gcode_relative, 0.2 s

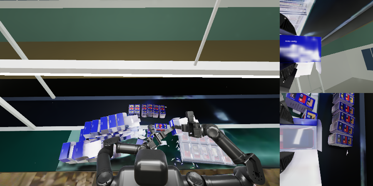R 431 -283 226, 57 23 -79, 17 -97 -17, 55. L 431 -234 188, 56 -83 -6, -21 -21 96, 55. Camera -99 49 1177, 70 0 -72, -1 -100 0

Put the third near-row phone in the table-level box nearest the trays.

T1 G91 G1 X-2.5 Y-2.7 Z12.7 A-0.1 B1.2 C0.5 S57.7
T2 G91 G1 X0.5 Y0.5 Z-0.7 A0.0 B0.0 C0.0 S48.8
